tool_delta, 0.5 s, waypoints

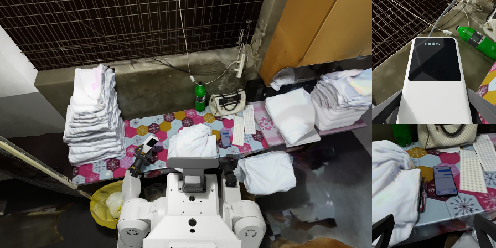R 260 1278 564, 3 36 93, 100 1 -3, 89. L -287 1250 627, 48 -40 78, 64 77 0, 68. Camera 1425, -1 84 55, 100 1 0

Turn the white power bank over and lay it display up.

R497499499 L519495500504490592489
